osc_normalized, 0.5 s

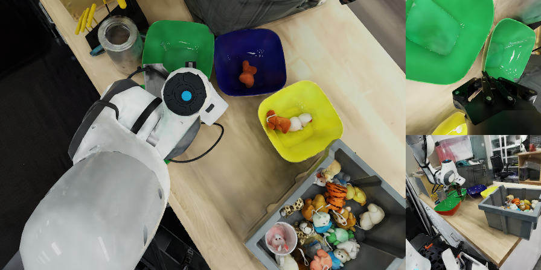R 610 155 86, 30 22 -93, 74 56 37, 3. Camera 394 -31 863, 15 11 -98, 58 -82 0

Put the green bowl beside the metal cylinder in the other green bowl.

[-0.047, -0.045, 0.214, 0.000, 0.000, 0.000, 1.00]
